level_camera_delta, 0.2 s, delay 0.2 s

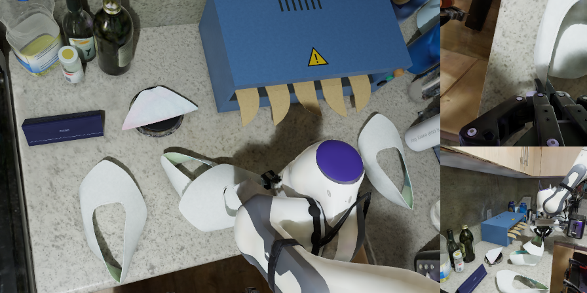R 304 835 121, 6 100 -6, -48 8 88, 5. Camera 953, 21 94 28, 98 -22 0

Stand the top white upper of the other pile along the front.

R540508461497542499495
